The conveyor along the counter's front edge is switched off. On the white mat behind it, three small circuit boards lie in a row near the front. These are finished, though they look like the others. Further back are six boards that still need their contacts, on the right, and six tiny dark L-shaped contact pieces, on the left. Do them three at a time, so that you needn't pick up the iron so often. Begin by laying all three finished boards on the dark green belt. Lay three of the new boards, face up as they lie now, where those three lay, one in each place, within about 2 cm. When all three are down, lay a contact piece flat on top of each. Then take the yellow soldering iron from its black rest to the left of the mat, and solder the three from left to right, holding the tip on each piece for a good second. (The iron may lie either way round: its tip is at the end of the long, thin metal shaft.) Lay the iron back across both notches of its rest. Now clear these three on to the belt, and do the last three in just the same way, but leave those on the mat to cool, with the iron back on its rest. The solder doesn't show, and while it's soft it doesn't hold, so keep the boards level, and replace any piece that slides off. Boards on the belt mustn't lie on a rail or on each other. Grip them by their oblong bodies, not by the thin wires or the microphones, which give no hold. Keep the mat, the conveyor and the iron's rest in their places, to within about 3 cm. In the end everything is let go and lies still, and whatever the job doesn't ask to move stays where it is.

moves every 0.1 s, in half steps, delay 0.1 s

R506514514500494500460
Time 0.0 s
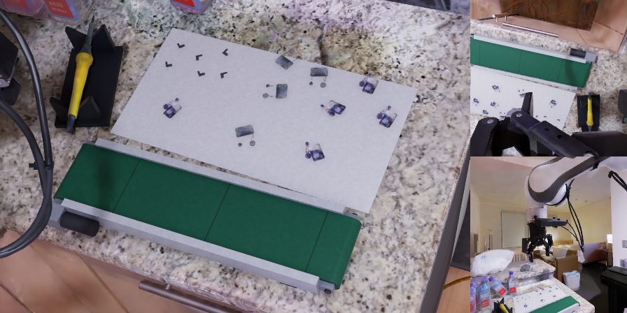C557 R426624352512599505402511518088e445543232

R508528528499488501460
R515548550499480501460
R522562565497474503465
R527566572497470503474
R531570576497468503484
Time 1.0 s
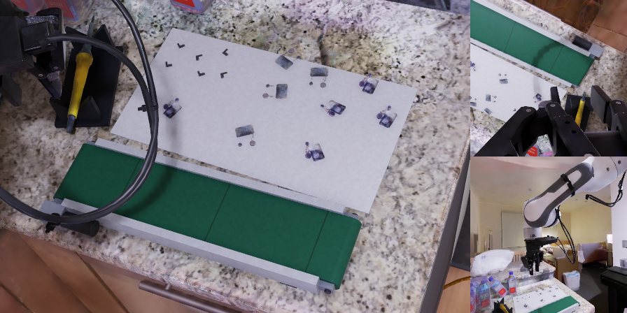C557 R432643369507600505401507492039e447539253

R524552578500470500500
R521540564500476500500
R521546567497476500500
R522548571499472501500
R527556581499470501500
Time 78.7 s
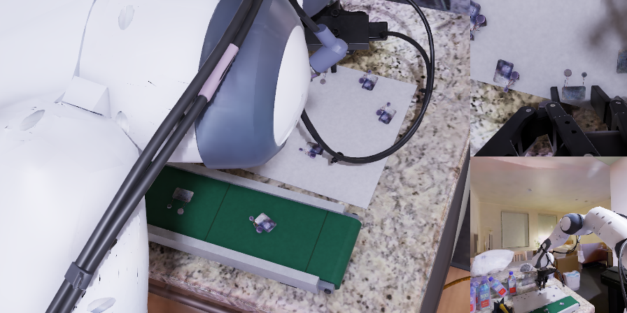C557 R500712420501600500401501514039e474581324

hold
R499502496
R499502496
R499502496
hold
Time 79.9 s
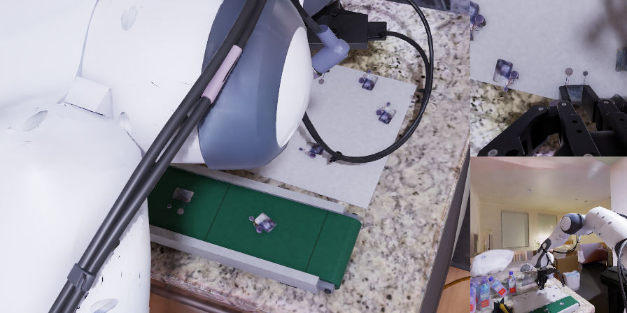C557 R500711421500600500401500515021e474581324

R500500494497500500479
R494482491497502500479
R492464489497504500490
R469460469497510500490
R446456449497514500490
R434454439499516501490
R424456432500516500490
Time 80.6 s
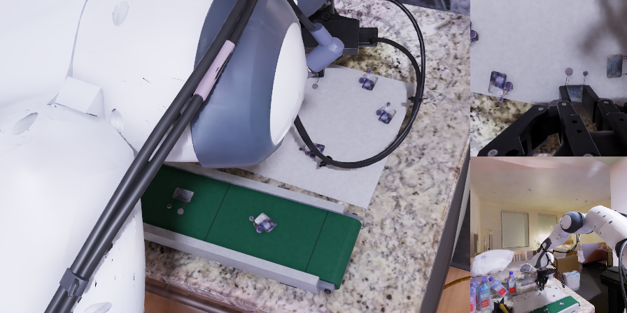C557 R497711418500600499402500520021e473579323

R421460429503518500490
R427464429503518500490
R431466430504518499490
R438468435504518499490
R448468445504516499490
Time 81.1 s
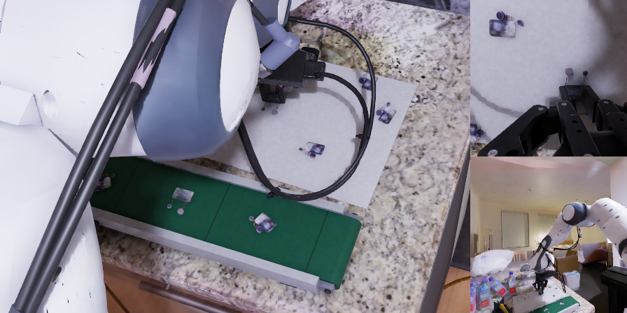C557 R482710406500600498405500530021e467570318

R458472452503514500490
R469476460503512500490
R477478469504510499490
R485480476504508499490
R489484483504508499490
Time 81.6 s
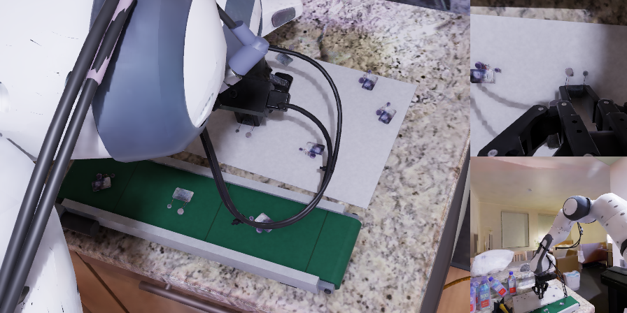C557 R475710400500600498407501536021e464566315

R494486489504506499490
R497488492504506499490
R501488496504506499490
R501488499503504500490
R501490499
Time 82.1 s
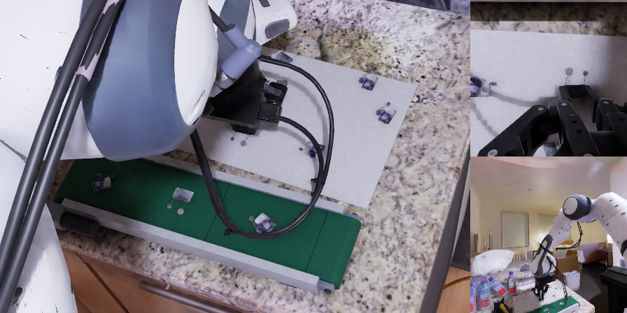C557 R474711398500600498407501537021e463566315

R501492499
R501492499
R501494499
R501494499
R501494499
R501494499
R501494499
R501494499
R501494499
R501494499
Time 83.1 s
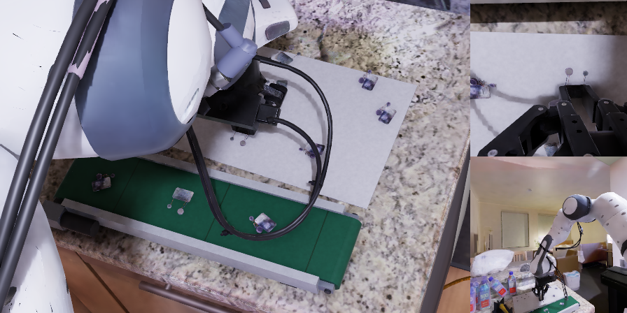C557 R474711398500600499408500539021e462565315

R503494497
R503494497
R501494499
R501494499
R500494500
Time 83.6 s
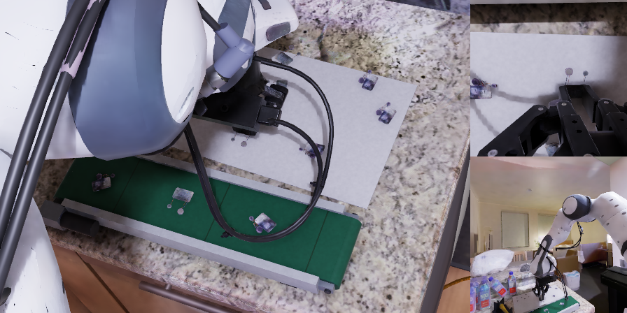C557 R474711398500600499408501539021e462565315

R499494501
R499494501
R499496501
hold
hold
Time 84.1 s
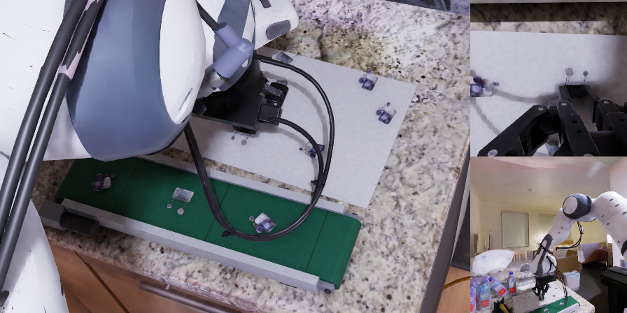C557 R475711398500600499408500538021e461565314

hold
hold
R499500499500500500518
R499500499500500500518
R499500499500500500518
R499500501500500500510
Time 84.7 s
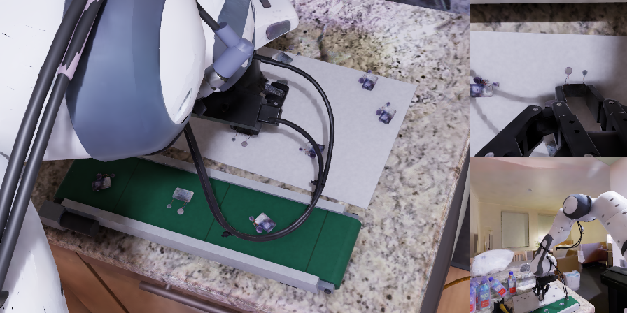C557 R475711398500600499408500538038e461565314

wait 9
R500500500
R503482506500504500500
R506466509500508500500
R518464535500520500500
R529466558500530500500
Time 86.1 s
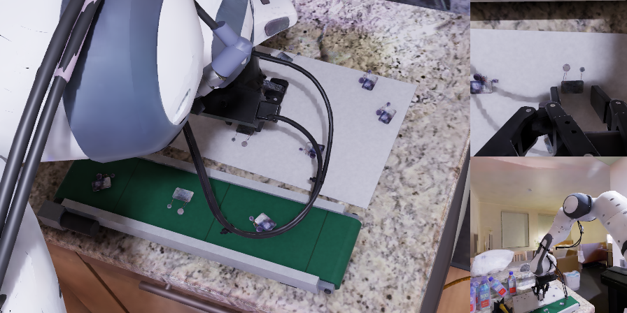C557 R474709399500600500408500539039e461564314

R537478565497532500500
R544494575497534500500
R548510585496536499500
R542522582496534499500
R541528584496532499500
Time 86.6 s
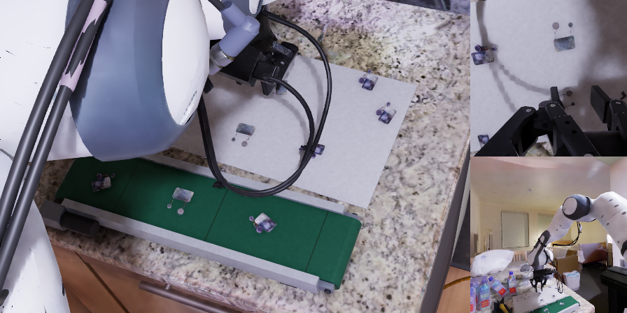C557 R480702410500600501417500555039e462566315

R536530579496530499500
R532528569497526497500
R528532562497524497500
R522534551497522497500
R520536543497518497500
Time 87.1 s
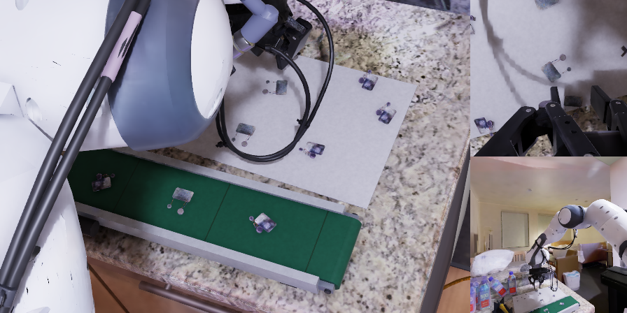C557 R486703421500600500427500568039e464575322

R517534534497514497500
R511534526496512499500
R510534518496510499500
R508534514497510497500
R508534511497508497500
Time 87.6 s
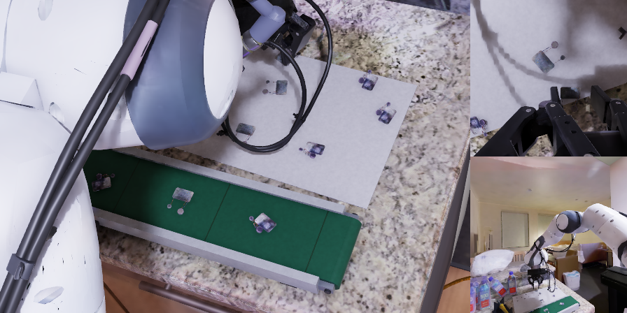C557 R487706425499600500431500572039e464579325

R507532510497506497500
R507528510
R507526510
R506524509
R506524509
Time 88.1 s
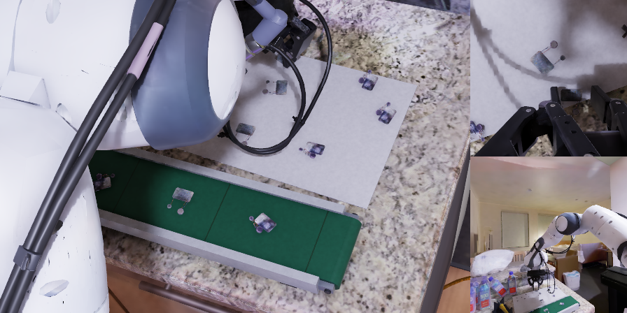C557 R487709425499600499431500573039e464581326

R506522509
R506520509
R507520507
R507518507
R506518506
